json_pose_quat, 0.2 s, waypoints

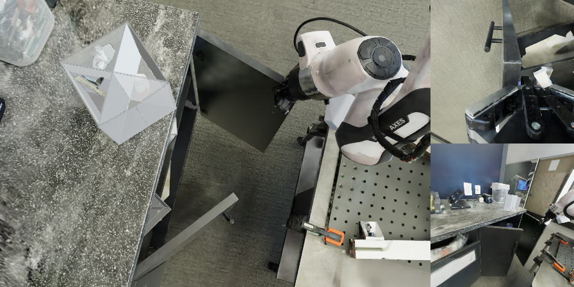R 485 -139 325, 35 -8 -93, 23 97 0, 0. Camera 533 205 1208, 6 -20 -98, -96 -30 0
{"arm": {"position": [0.485, -0.139, 0.325], "rotation": [0.179, 0.113, 0.977, -0.020], "gripper": 0.000}}

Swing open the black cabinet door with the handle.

{"arm": {"position": [0.460, -0.175, 0.335], "rotation": [0.176, 0.106, 0.979, -0.020]}}
